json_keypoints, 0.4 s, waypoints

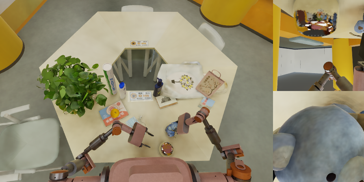R 354 -263 82, 8 25 -97, -95 30 -1, 57. L 247 -54 116, -31 -79 -53, 93 -37 1, 78. Camera 66 59 1258, 46 -2 -89, -3 -100 1
{"right": {"points": [344.3, -292.3, 197.5, 391.1, -274.2, 81.9, 317.6, -251.2, 81.4]}, "left": {"points": [284.1, 40.5, 179.8, 292.0, -72.3, 116.5, 201.3, -36.1, 116.0]}}

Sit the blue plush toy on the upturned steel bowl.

{"right": {"points": [344.4, -292.0, 227.6, 388.9, -273.6, 111.9, 319.8, -251.7, 111.5]}, "left": {"points": [283.6, 38.5, 178.4, 290.9, -73.8, 114.2, 200.1, -37.0, 114.0]}}
